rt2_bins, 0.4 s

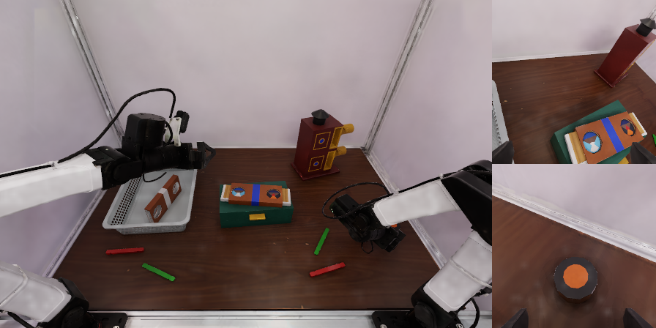R 263 -428 44, 44 -75 -50, -86 -51 0, 75. L 356 143 266, 74 -52 -42, -43 -85 29, 94. Camera -176 10 659, 77 0 -63, 0 -100 0

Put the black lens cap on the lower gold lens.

0 142 117 120 129 124 134 76 128 128 128 128 128 128 0
